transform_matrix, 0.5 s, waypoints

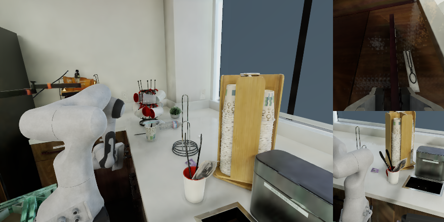R 361 524 -121, 97 16 -16, 17 -5 98, 18. Camera -14 -582 506, 55 80 -26, 82 -58 -4
matrix: -0.155 0.168 0.974 0.361 0.985 -0.049 0.165 0.524 0.075 0.985 -0.158 -0.121; gripper: 0.018

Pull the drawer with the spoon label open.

matrix: -0.155 0.166 0.974 0.360 0.985 -0.050 0.165 0.525 0.076 0.985 -0.156 -0.121; gripper: 0.010
